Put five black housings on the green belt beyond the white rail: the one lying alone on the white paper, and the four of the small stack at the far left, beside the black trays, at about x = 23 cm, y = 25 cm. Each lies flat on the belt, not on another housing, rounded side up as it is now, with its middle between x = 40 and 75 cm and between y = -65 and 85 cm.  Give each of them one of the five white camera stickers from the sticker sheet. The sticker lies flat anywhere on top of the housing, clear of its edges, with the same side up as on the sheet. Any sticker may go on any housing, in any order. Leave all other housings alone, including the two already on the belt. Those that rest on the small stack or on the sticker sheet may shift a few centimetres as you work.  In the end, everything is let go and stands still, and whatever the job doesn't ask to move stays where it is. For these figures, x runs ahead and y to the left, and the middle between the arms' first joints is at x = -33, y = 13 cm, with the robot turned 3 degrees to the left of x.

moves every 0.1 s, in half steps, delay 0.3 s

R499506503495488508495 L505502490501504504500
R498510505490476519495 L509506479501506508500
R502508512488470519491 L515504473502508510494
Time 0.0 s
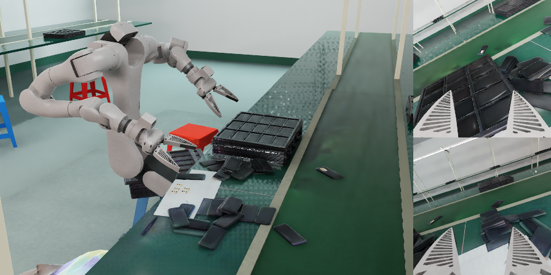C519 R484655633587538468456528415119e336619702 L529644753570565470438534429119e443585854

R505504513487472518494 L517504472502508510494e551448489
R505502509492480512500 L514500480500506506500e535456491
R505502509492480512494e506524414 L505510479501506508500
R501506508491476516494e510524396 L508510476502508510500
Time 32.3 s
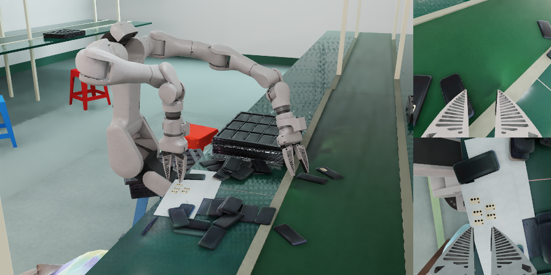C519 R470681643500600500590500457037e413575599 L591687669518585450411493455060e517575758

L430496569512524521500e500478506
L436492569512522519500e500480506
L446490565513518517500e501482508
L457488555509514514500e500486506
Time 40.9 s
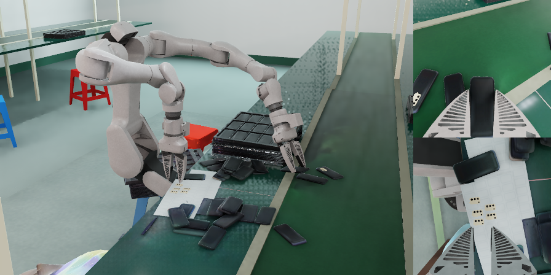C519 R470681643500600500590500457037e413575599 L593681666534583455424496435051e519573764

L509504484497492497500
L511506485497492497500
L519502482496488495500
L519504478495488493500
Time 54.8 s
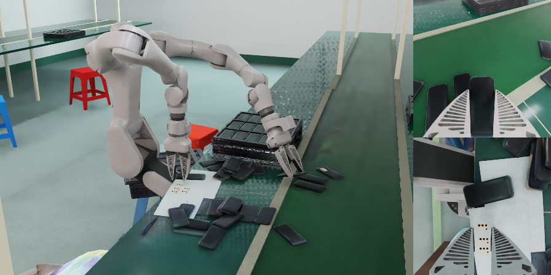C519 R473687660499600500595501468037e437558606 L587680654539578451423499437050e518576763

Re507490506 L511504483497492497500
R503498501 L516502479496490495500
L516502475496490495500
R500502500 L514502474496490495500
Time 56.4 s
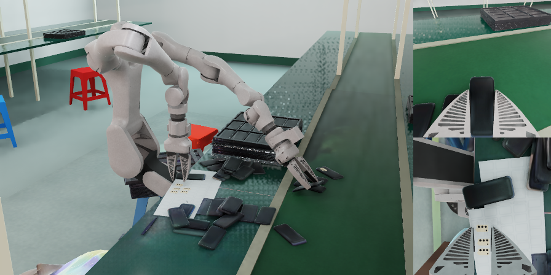C519 R473688661499600500595501468037e439557607 L599685638557569454438499422050e509586741

R502502506 L497528503
R501502504 L498526501
R501502504 L498526501
R501502504 L498520501
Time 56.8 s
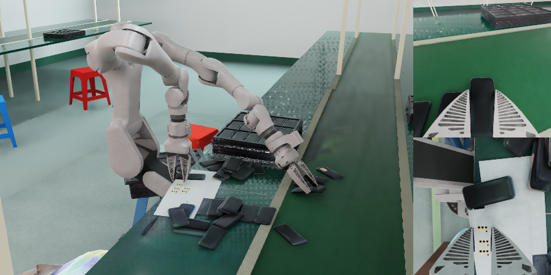C519 R473689661499600500595501468037e439558608 L599689638557568454438499422050e507588738

R501502504 L498514501
R501504504 L498510501
R501502502 L498508501499502498514
L499506503499502498510
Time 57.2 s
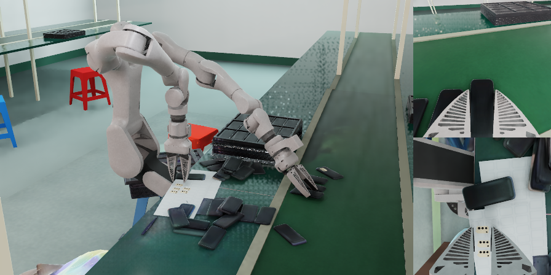C519 R473689661499600500595501468037e439558608 L599692638557568454438499422050e505590736

L504504505502500499505
L504502505e495500493
hold
L498504501
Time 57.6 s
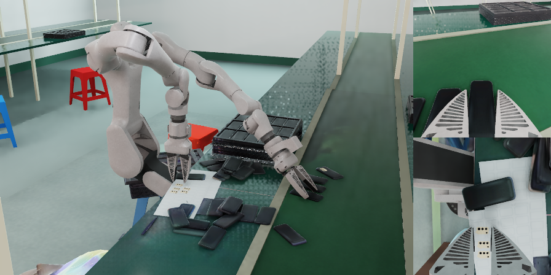C519 R474690662499600500595501468037e440558608 L598693637556568453437499422060e505590736

L502498506
L501490504
L501486502
L503484501
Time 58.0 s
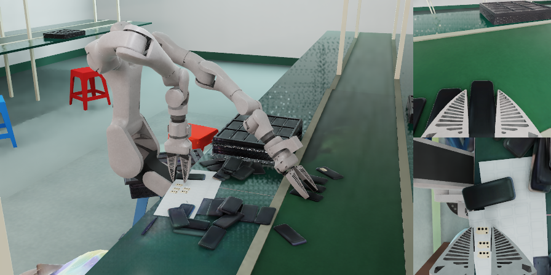C519 R474690662499600500595501468037e440558608 L598693637557568454437500422060e505590736

L503486501
L503486501
L502488499
L502488499
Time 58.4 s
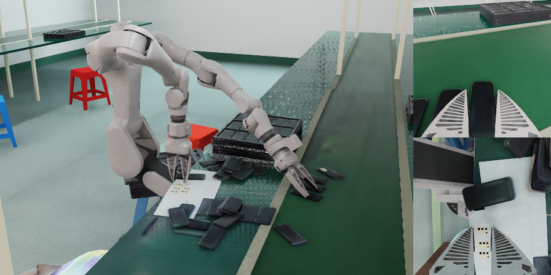C519 R474690662499600500595501468037e440558608 L598691638557568454437500422060e506589738

L500490500
L500490500
L502490499
L502490499
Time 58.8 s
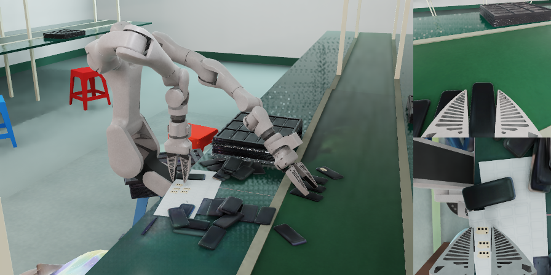C519 R474690662499600500595501468037e440558608 L598689638557568454437500422060e507588739

L502490499
L502492499
L502490499
L500490500
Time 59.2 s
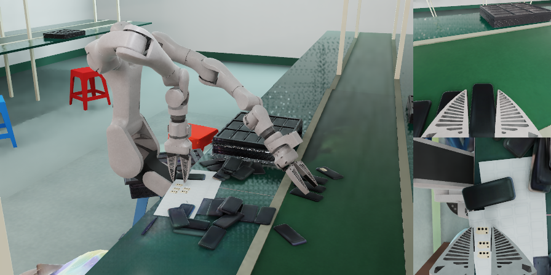C519 R474690662499600500595501468037e440558608 L598688638557568454437500422060e508588740

L500490500
L502492499
L502490499
L502490499
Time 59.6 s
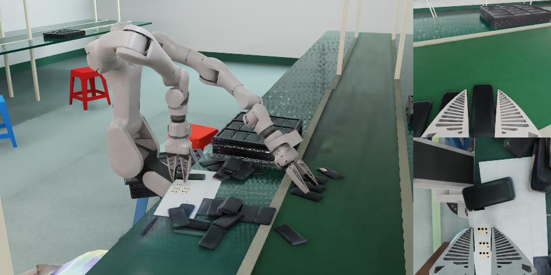C519 R474690662499600500595501468037e440558608 L598687638557568454437500422060e509587741

L502492499
L502496499
hold
hold
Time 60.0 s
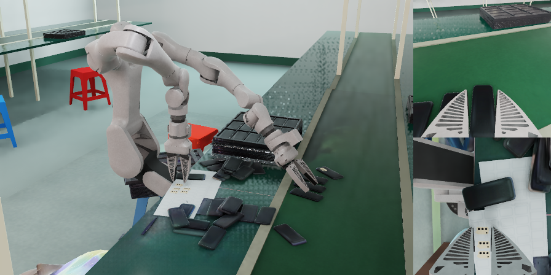C519 R474690662499600500595501468037e440558608 L598686638557568454437500422060e509587741

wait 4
L502498506e505500509
L513496523500498500500e512498521
L529496549501496502500e520494537
L545492575501494502500e529490555
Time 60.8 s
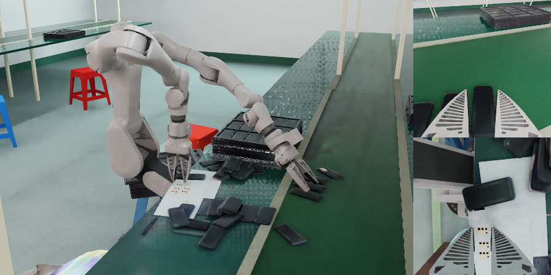C519 R474690662499600500595501468037e440558608 L598686638556568454437500422060e510586743

L553484595501492502500e534486573
L557478617503490503500e534482590
L560472636503488503500e533478605
L556464650501488502500e525472619
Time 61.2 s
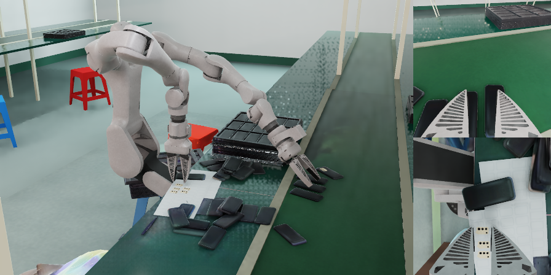C519 R474690662499600500595501468037e440558608 L603684647557569455439499421060e513585750

L550456661501488502500e517468630
L545446669501488502500e506464635
L530442670501488502500e492464638
L517438671502488499500e477464637
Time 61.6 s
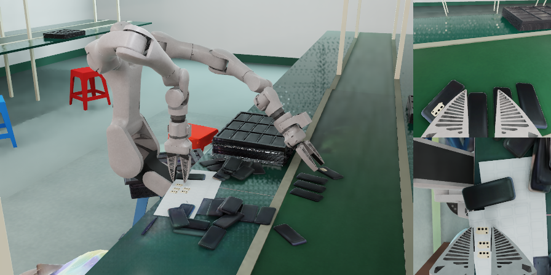C519 R474690662499600500595501468037e440558608 L613678673558571460445498417060e519580770

L505436667502488499500e465464633
L493438658500488500500e454466626
L484440645499490498500e445468615
L475446631501492497500e441472604
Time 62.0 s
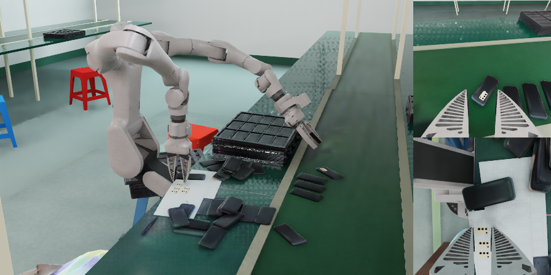C519 R474690662499600500595501468037e440558608 L617665708560572465452498412060e515573799

L471450616501492497500e439476587
L471458599501492497500e442482573
L472466579501494497500e449486558
L477478558e460490541
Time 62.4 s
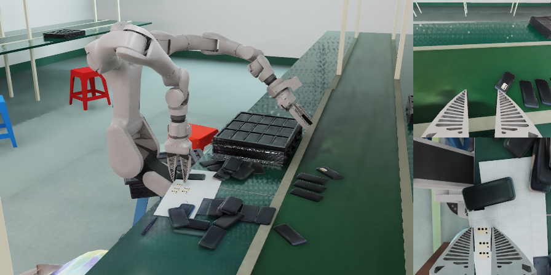C519 R474690662499600500595501468037e440558608 L613655730563571468456499410060e507568817

L486488535e477494524
L492494514e491498510
L496498501
hold
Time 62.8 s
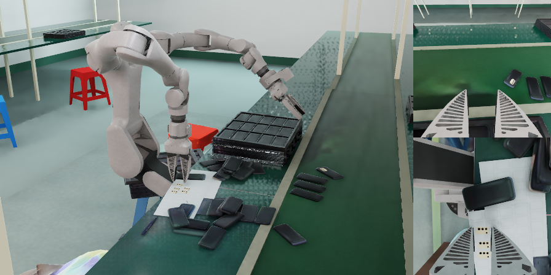C519 R474690662499600500595501468037e440558608 L608649745565570471459500409060e498565828

hold
hold
hold
R501508502
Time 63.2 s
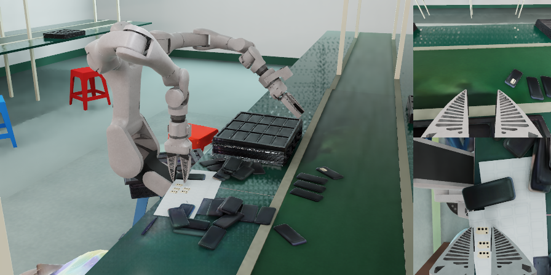C519 R474690662499600500595501468037e440558608 L608649745565570471459500409060e497565829

R501512502
R500514500
R502512499
R501510497
R501510497
R503510497
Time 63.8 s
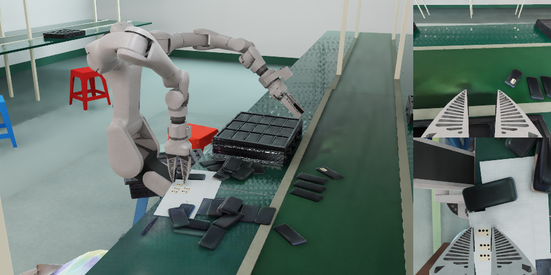C519 R473691662499600501595501468037e440559608 L608649745565570471459500409060e497565829

R502510495
R502508495
R502506495
R502506495
